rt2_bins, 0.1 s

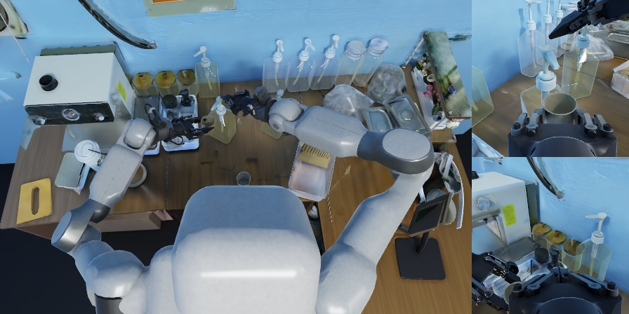R 656 43 286, 54 68 -50, 78 -62 0, 0. L 601 98 192, 46 -73 -51, -83 -56 6, 46. Camera -15 -36 1276, 40 2 -91, 1 -100 -2

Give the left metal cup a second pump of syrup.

0 128 111 132 128 128 121 255 112 140 125 129 127 134 255
